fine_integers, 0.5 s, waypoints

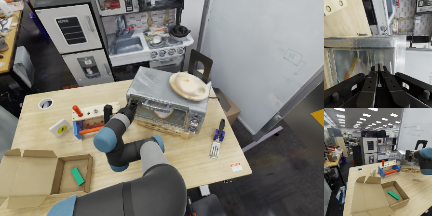R 652 -44 224, 72 -54 -44, 35 -27 90, 1. Camera 162 11 914, 51 -20 -84, -35 -94 0
65232,-4355,22389,18584,9228,5760,99

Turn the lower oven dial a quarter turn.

58859,-1037,27283,18330,9088,5885,1359
